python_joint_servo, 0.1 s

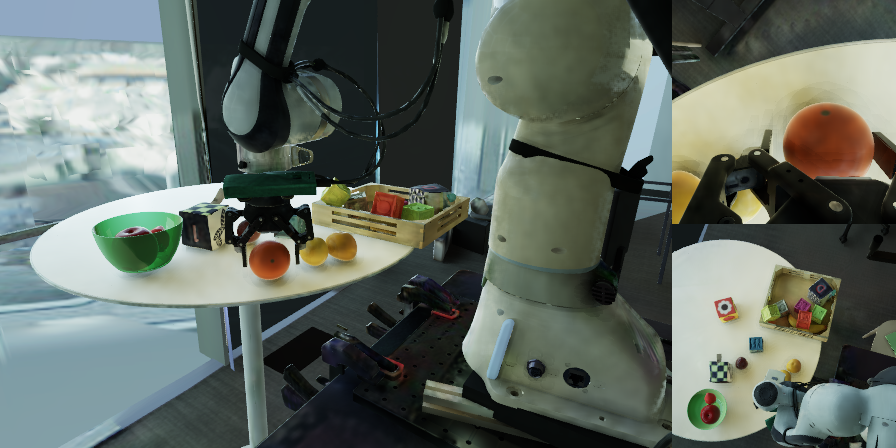R joints -5 13 5 -151 -2 163 49, 427 4 27, 0 0 -100, 71 70 0, 84. Camera -82 476 325, 58 -75 -31, -79 -61 0
arm.servo_j([-0.082, 0.222, 0.089, -2.631, -0.030, 2.842, 0.856])
arm.gripper.move(0.084)

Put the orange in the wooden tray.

arm.servo_j([-0.085, 0.221, 0.092, -2.631, -0.026, 2.840, 0.852])
arm.gripper.move(0.043)
